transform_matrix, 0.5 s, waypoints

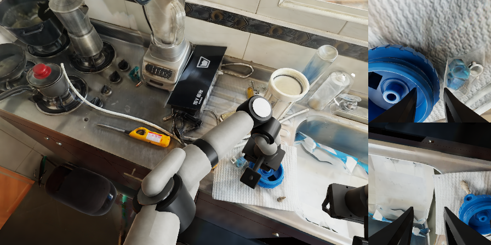R 412 -138 138, 1 0 -100, -17 99 0, 35. L 497 47 47, -1 0 -100, 21 98 0, 31. Camera 217 170 706, 44 18 -88, 37 -93 -1
right matrix: -0.986 -0.165 0.006 0.412 -0.165 0.986 0.000 -0.138 -0.006 -0.001 -1.000 0.138; gripper: 0.035
left matrix: -0.978 0.207 -0.010 0.497 0.207 0.978 -0.002 0.047 0.010 -0.004 -1.000 0.047; gripper: 0.031

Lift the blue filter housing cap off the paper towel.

right matrix: -0.986 -0.166 0.006 0.412 -0.166 0.986 0.000 -0.138 -0.006 -0.001 -1.000 0.138
left matrix: -0.979 0.203 0.001 0.499 0.203 0.979 -0.002 0.049 -0.002 -0.002 -1.000 0.048; gripper: 0.000
